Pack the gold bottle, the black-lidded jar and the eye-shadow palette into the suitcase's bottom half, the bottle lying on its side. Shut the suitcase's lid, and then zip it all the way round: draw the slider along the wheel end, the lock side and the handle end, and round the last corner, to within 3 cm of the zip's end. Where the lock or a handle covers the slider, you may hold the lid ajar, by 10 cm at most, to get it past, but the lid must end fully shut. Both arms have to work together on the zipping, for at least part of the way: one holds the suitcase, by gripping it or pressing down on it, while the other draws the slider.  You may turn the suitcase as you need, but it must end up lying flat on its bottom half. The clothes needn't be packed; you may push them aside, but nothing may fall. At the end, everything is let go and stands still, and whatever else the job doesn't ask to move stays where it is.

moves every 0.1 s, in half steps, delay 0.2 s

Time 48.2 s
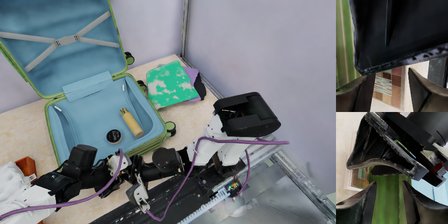C553 R458658304404524484472417547040 L455671301550579535553504415047

R568608511512500459500 L505492519511498497500
R563600511510500462500 L505492519511498497500
R548578509509500468500 L505492519511498497500
R532554509507502476500 L505492519511498497500
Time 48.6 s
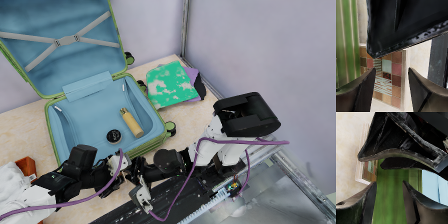C553 R462664304406530484466418546040 L455671301550579535553504415047

R519532506506502485500 L505492519511498497500
R510518506504502493500 L505492519511498497500
R506508506 L505492519511498497500
R500502504 L505492519511498497500
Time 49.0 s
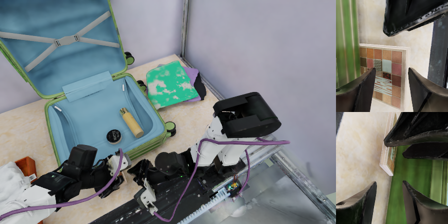C553 R466671305410541484457421544040 L455671301550579535553504415047

L505492519511498497500
R497498501 L505492519511498497500
L505492519511498497500
L505492519511498497500
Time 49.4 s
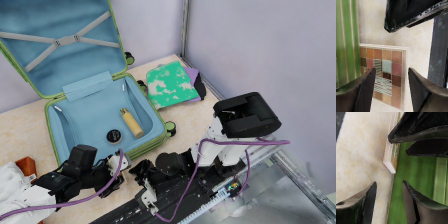C553 R467672305410542485456421543040 L455671301550579535553504415047

L505492519511498497500
L505492519511498497500
L505492519511498497500
L505492519511498497500
R490502497 L505492519511498497500
R484504496 L505492519511498497500
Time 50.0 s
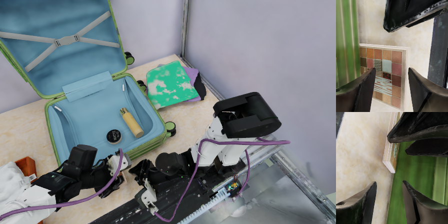C553 R467672305410542486456421543040 L455671301550579535553504415047

R473508494 L505492519511498497500
R463502493 L505492519511498497500
R450494490499500506500 L505492519510498499500
R446488490498500508500 L505492519511498497500
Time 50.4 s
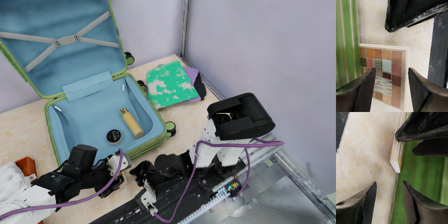C553 R467676305412545486454422542040 L455671301550579535553504415047

R446488490497500510500 L505492519511498497500
R449490489498500508500 L505492519511498497500
R452492491498500508500 L505492519511498497500
R457490491498500508500 L505492519511498497500
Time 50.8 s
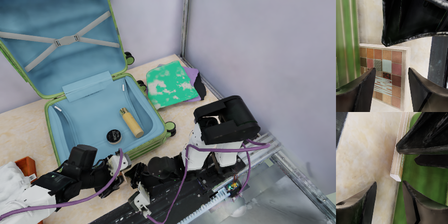C553 R462678304412545486454422542040 L455671301550579535553504415047

R466486495498500508500 L505492519511498497500
R474484497498500508500 L505492519510498499500
R479482497499500506461 L505492519510498499500
R480482498497500505461 L505492519511498497500
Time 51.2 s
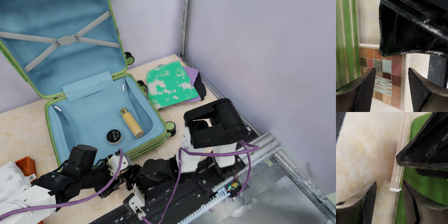C553 R458679303412544486454422542040 L455671301550579535553504415047

R483484497497498505473 L505492519511498497500
R495506488494496494490 L505494516508498498500
R495506488494496494490 L505494516508498498500
R495506488494496494490 L505494516508498498500
